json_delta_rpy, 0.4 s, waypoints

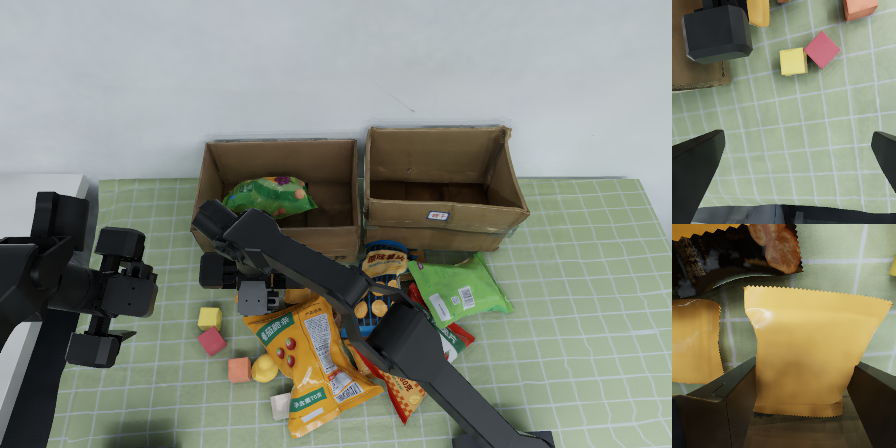R 355 110 52, 13 11 -98, -1 99 11, 49. L 261 264 208, 21 -18 -96, -96 16 -24, 86. Camera 3 -29 878, 50 -2 -87, -4 -100 0

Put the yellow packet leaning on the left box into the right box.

{"right": {"position": {"x": -27.2, "y": -73.0, "z": 99.6}, "rotation": {"roll": 5.2, "pitch": -0.7, "yaw": -27.1}, "grip": 0.54}, "left": {"position": {"x": 0.1, "y": 0.0, "z": -0.1}}}
